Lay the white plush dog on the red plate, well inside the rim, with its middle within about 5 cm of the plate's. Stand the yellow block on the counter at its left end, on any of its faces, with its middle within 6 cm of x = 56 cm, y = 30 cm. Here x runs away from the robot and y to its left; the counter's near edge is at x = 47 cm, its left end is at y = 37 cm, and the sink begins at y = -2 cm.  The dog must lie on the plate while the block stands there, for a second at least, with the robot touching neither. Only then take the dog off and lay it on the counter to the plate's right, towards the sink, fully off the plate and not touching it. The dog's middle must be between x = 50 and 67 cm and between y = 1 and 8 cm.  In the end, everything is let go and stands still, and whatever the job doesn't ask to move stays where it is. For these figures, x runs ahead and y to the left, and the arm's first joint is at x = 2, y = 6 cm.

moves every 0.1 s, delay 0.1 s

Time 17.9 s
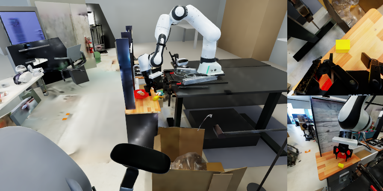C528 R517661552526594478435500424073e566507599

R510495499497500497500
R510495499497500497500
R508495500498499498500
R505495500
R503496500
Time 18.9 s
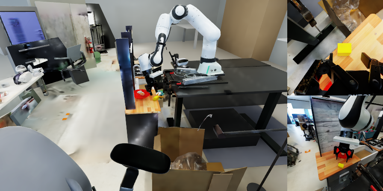C528 R520659551529593475435500424073e566506600

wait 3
R502511499
R505518497
R506524496
R504528495
R501528495
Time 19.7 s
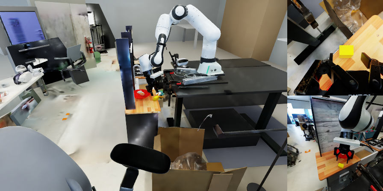C528 R523661551530592476436501424073e566507599

R498524495
R495522496
R494520496
R493520496
R493521495
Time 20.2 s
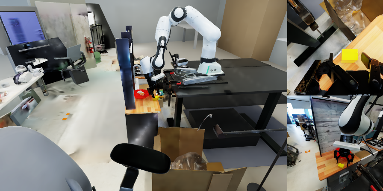C528 R525666550531592476436501424073e565510598

R493522495
R492521495
R491518496
R490515497
R490513498
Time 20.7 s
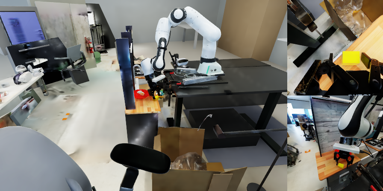C528 R526668549531592476436501424073e564512598

R490513498
R490513498500501502460
R492512497500501502460
R494509498500501501460
R497505498500500500460
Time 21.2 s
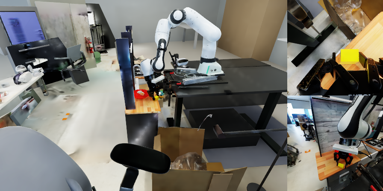C528 R524671549529593476435500424056e563514597

R498501499500500500460
R499498500500500500460
R501499501500500500460
R502499501500500500460
R502499501
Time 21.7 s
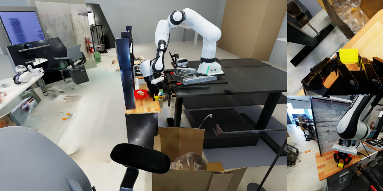C528 R523672548528593476435500424041e562515597

R502499501
R502499501
R502499501
R502499501
R502499501
R502498501
R502498501
R502498501
R502498501
R502498501
R502498501
R502498501
R501499501
hold
hold
hold
hold
R499499500
hold
R499499499
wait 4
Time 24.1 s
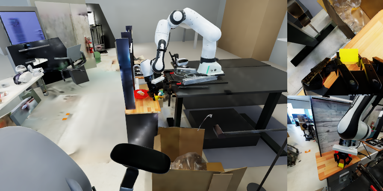C528 R524672549528593476435500424041e563514597

R498488495
R496476491
R490472479
R486472468
R484476461
R480486456501501497490
R477496454502501497490
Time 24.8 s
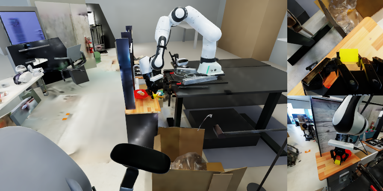C528 R519663541526593475436497423041e564510594

R476503456501501497490
R480508466501502497490
R482518473501502496490
R485524480501502496490
R485527483501502496490
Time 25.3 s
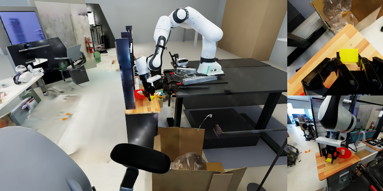C528 R513661528527593475436497423041e563513586

R487527485502502497490
R488524487502502497490
R490521488502502497490
R492520491502502497490
R494519494502502497490
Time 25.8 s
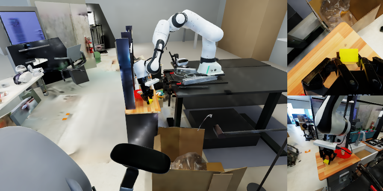C528 R510666523527593475436497423041e561520583

R495520497502502497490
R496520498502502497490
R497518498502502497490
R497515498502502498490
R497512498502501498490
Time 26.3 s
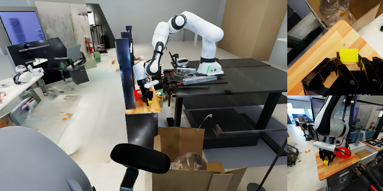C528 R509669523527593474436498423041e561523582

R497510498502501498490
R497510498502501498490
R498510499502501498522
R498509499502501498522
R498507499501501498522
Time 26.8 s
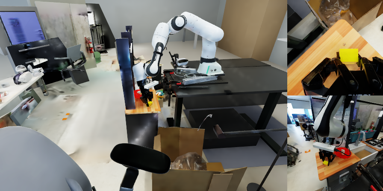C528 R509671522528593475436499423044e560524581

R498504499501501499515
R498501500500501500507
hold
R501498501
R501498501
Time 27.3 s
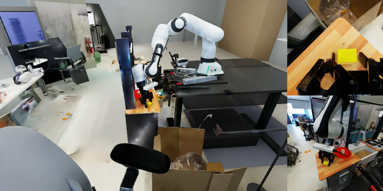C528 R508672522529593476435500424063e560527580

R501498501
R501498501
R501498501
R501498501
R501498501
R501498501
R501498501
R501498501
R501498501
R502498500
R502498500
R502498500
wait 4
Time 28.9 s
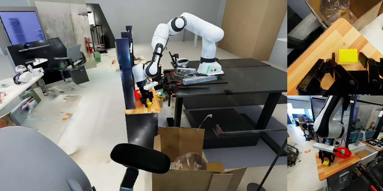C528 R508672522529593476435500424063e560526581

hold
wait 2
R497487504
R495474510
R492468522502498502514
R490467533504496503514
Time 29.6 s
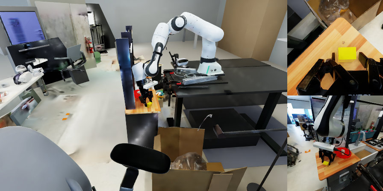C528 R507669524527593475434499425064e561524581

R492471539505495504511
R492478546507494505500
R491484549508493507500
R490488548509492508500
R488491549509491509500
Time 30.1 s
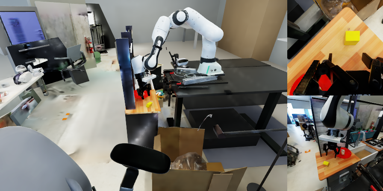C528 R502660537522596480436499423076e563514585

R486493549509491510500
R486494547509491510500
R485494548509491510500
R485495546509491510500
R485495543508492510500
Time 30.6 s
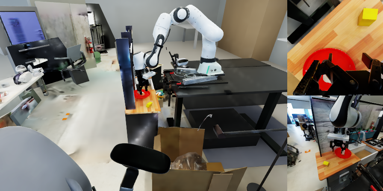C528 R497658552513599489441499420076e565508586

R489496531506493507500
R491497526505493506500
R491499521505494504500
R491500520505494504500
R491500519504494504500
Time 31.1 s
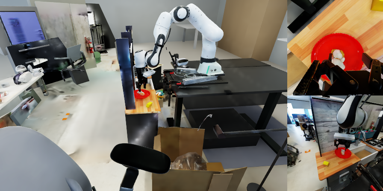C528 R493657565505600495444499417076e566506588

R492500516504494503500
R493500513504495503500
R493500512503495502500
R493500511503495502500
R493500511503495502500
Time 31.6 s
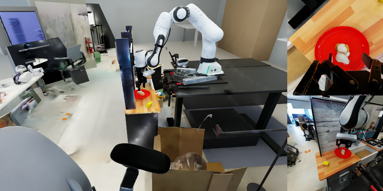C528 R492657571502600497445499416076e566506589

R493500510503495502500
R494500508503496502500
R496500505502496502500
R496500503502496501500
R497500502502496501500
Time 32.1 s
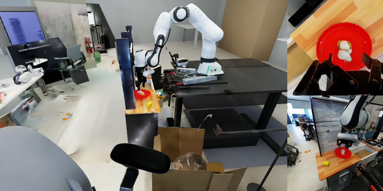C528 R491657573501600498446499416076e566506589

R497500502502496501500
R497500502502496501500
R497500502502496501500
R497500502
R498500501
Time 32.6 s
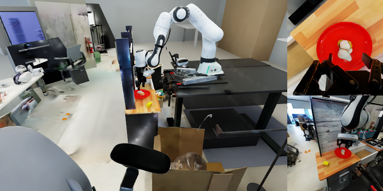C528 R491657573500600499448500414076e566506589

R498500500
hold
hold
hold
hold
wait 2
